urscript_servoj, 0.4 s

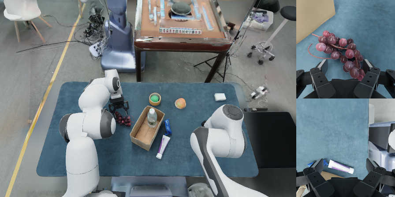R joints 1 -40 -1 -154 0 113 46, 326 -246 303, -2 1 -100, -100 1 2, 85. L joints 6 49 -4 -84 -7 94 122, 547 237 44, -60 -21 -77, -32 95 -1, 70. Camera 71 35 1136, 50 1 -87, 7 -100 3
servoj([0.0156, -0.7042, -0.0145, -2.6956, 0.0041, 1.9738, 0.8001]) # right
rq_move(0) # right
servoj([0.1120, 0.8509, -0.0768, -1.4577, -0.1229, 1.6441, 2.1305]) # left
rq_move(44) # left

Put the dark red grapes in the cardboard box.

servoj([0.1965, 0.8776, -0.0530, -1.3153, -0.2496, 1.5630, 1.9691]) # left
rq_move(68) # left
